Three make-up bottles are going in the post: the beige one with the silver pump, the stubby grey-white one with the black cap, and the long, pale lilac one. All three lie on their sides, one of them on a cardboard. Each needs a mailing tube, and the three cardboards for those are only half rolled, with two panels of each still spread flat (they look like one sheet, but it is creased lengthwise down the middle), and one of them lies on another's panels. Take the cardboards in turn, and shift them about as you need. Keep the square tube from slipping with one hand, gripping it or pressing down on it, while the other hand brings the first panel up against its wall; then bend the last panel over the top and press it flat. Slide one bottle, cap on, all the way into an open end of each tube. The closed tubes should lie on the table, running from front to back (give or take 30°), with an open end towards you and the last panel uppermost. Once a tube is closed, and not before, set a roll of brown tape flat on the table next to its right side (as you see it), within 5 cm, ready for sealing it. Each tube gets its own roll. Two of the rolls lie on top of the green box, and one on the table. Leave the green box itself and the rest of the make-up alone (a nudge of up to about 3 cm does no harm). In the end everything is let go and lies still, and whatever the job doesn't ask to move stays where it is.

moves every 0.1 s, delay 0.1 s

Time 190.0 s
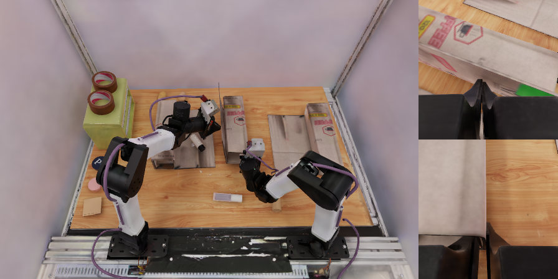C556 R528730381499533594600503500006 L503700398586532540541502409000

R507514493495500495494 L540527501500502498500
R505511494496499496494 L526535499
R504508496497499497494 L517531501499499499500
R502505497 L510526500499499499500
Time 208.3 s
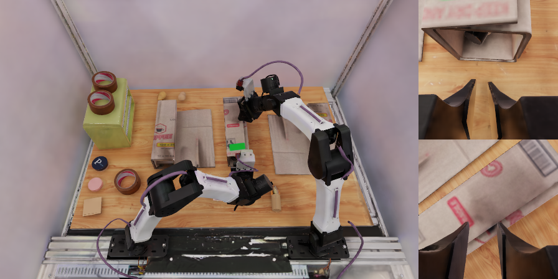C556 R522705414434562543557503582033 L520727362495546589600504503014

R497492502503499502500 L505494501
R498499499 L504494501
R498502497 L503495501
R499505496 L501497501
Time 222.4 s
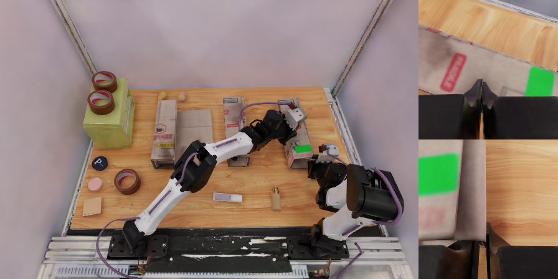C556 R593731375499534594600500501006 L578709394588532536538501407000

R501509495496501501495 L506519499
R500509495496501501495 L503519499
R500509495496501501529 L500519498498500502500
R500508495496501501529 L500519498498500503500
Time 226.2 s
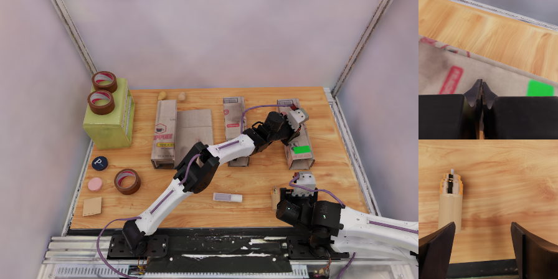C556 R563723329508562578600490498067 L581710395589528537538501407000

R461498493507504511500 L497516497497500504500
R471491501507505515500 L497516497497500504500
R474486504507504517500 L497516497497500504500
R477484506507503516500 L497516497497500504500
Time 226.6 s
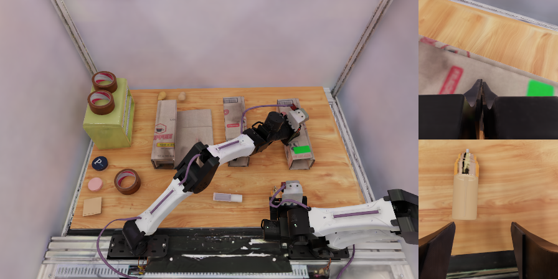C556 R558727324512562578599485497067 L581710395589528537538501407000

R478484506506502514500 L497516497497500504500
R479485506506501512500 L497516497497500504500
R479485506506500512500 L497516497497500504500
R482487505505500510500 L497516497497500504500
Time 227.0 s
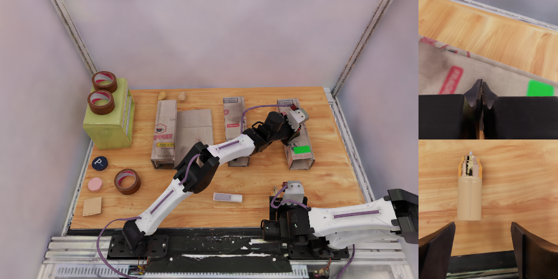C556 R556725325510560579599491495067 L581710395589528537538501407000

R487492504503500507500 L497516497497500504500
R492496502502500504500 L497516497497500504500
R495499501 L497516497497500504500
L497516497497500504500
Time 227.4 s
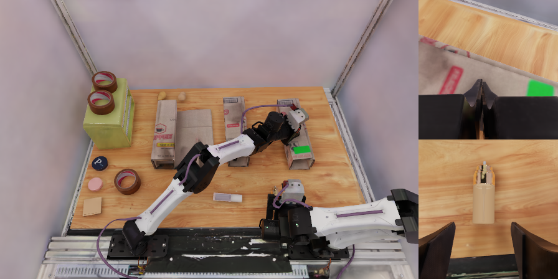C556 R552723326506558581600498494067 L581710395589528537538501407000

L497516497497500504500
L497516497497500504500
L497516497497500504500
L497516497497500504500
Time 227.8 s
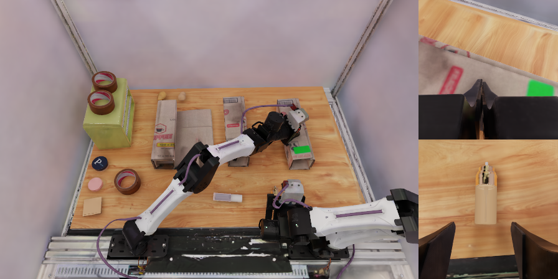C556 R552723326505557582600499494067 L581710395589528537538501407000

L497516497497500504500
R492509502500499503500 L497516497497500504500
R483517505500498507500 L497516497497500504500
R488528507500499505500 L497516497497500504500
R499538509500501501500 L497516497497500504500
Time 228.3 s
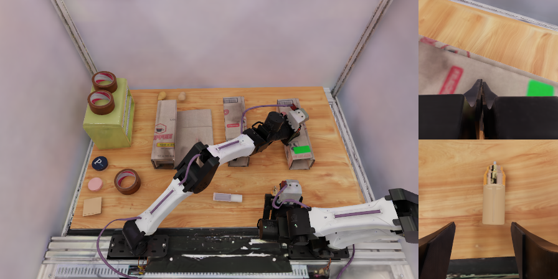C556 R549723326502557582600502495067 L581710395589528537538501407000

R511538508499503497500 L497516497497500504500
R516533506499503495500 L497516497497500504500
R511521503499502497500 L497516497497500504500
R507512502 L497516497497500504500
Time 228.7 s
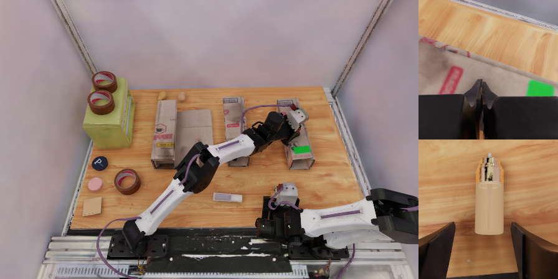C556 R551734328506557582600499493067 L581710395589528537538501407000

R505507501499500499460 L497516497497500504500
R508506500499500499460 L497516497497500504500
R510507500498501498460 L497516497497500504500
R510507500498501498466 L497516497497500504500
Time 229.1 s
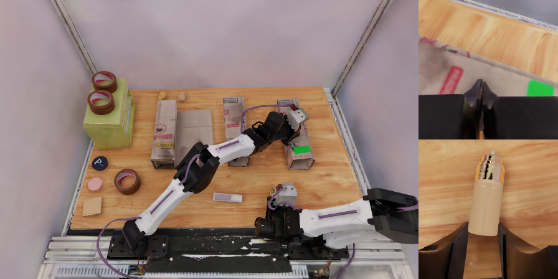C556 R550735329505557582600501494034 L581710395589528537538501407000

R509506499498501497467 L497516497497500504500
R507506497498500497467 L497516497497500504500
R510494495496496491490 L497516497497500504500
R514482493494493486490 L497516497497500504500
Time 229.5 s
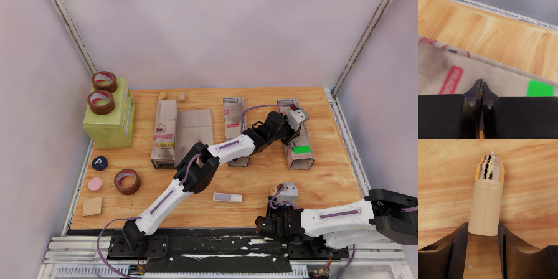C556 R551735330505556582600502493034 L581710395589528537538501407000

R511475497494488488490 L497516497497500504500
R501469504494486496490 L497516497497500504500
R509479515496487500490 L497516497497500504500
R521490521497487501490 L497516497497500504500
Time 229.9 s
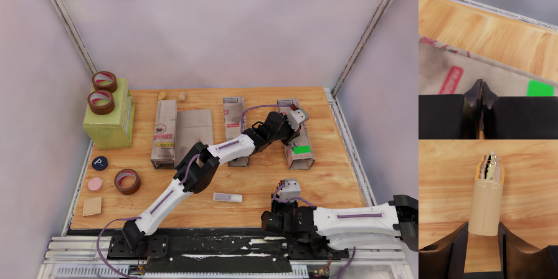C556 R554729330503560580600496500034 L581710395589528537538501407000

R528499523500487500490 L497516497497500504500
R523501523501485500490 L497516497497500504500
R512494526505482501490 L497516497497500504500
R506490529507481502490 L497516497497500504500
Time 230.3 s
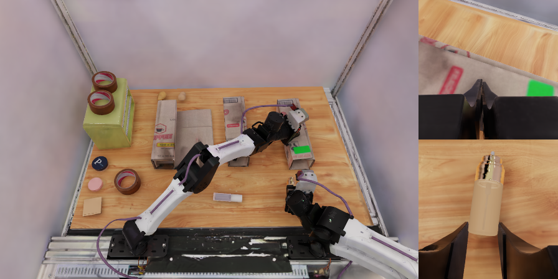C556 R568730337503561579600499498034 L581710395589528537538501407000

R509487531509483502490 L497516497497500504500
R512485533510486502490 L497516497497500504500
R515489528508491502490 L497516497497500504500
R517494522505495502490 L497516497497500504500
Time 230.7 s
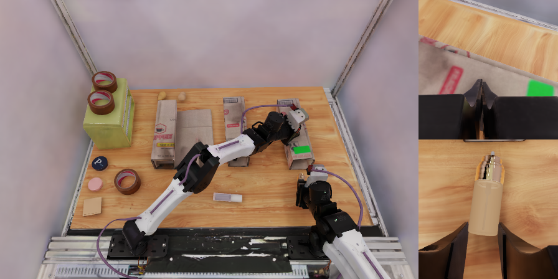C556 R580732342505562579600497496034 L581710395589528537538501407000

R505492518505494503490 L497516497497500504500
R494487518508492503490 L497516497497500504500
R488484517509491502490 L497516497497500504500
R489483516509492502490 L497516497497500504500
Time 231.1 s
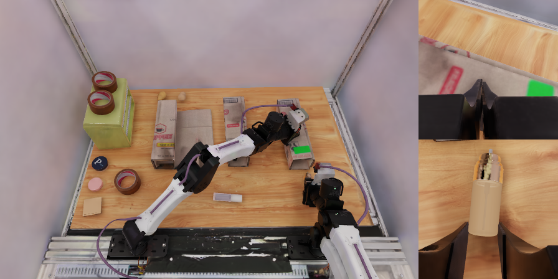C556 R585735343506565576600497494034 L581710395589528537538501407000

R490483515509494503490 L497516497497500504500
R490483515509494503490 L497516497497500504500
R492484514509496502490 L497516497497500504500
R495486512507497501490 L497516497497500504500
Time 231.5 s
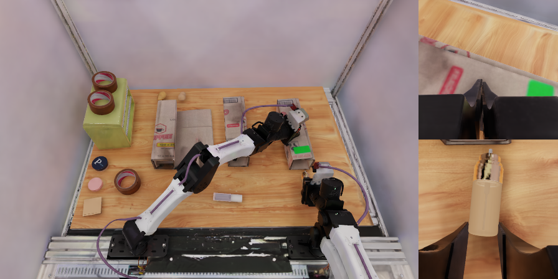C556 R584734344502563578600499498034 L581710395589528537538501407000

R497489509505499501490 L497516497497500504500
R499492506503499501490 L497516497497500504500
R500495503 L497516497497500504500
R500496502 L497516497497500504500
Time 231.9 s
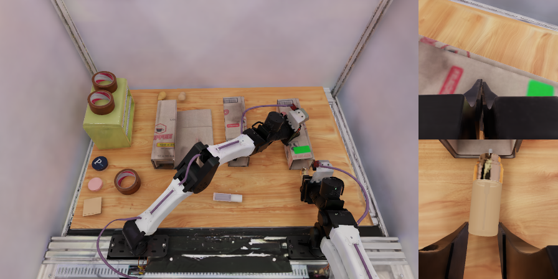C556 R582731347499559581600500501034 L581710395589528537538501407000

R502497501 L497516497497500504500
R502497501 L497516497497500504500
R502498500 L497516497497500504500
L497516497497500504500
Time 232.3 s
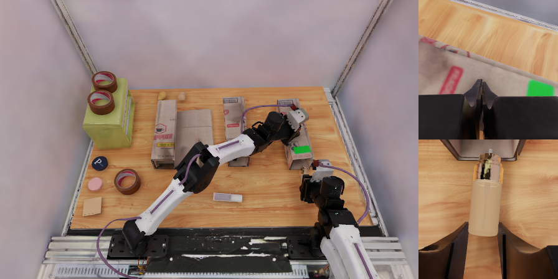C556 R582731347499558581600500501034 L581710395589528537538501407000

L497516497497500504500
L497516497497500504500
L497516497497500504500
R500493510504499499490 L497516497497500504500
R500485520508497499490 L497516497497500504500
R502482529510498499490 L497516497497500504500
R504480535511500499490 L497516497497500504500
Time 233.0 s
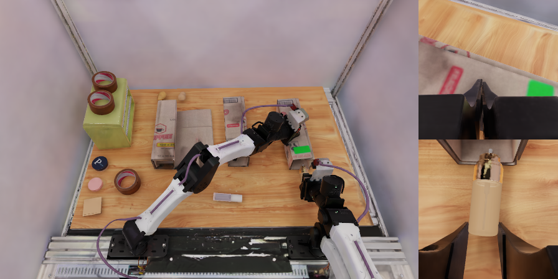C556 R582730349498558582600500502034 L581710395589528537538501407000

R504482537512500500490 L497516497497500504500
R503484537513500500490 L497516497497500504500
R501485537514500500490 L497516497497500504500
R500485536515500500490 L497516497497500504500
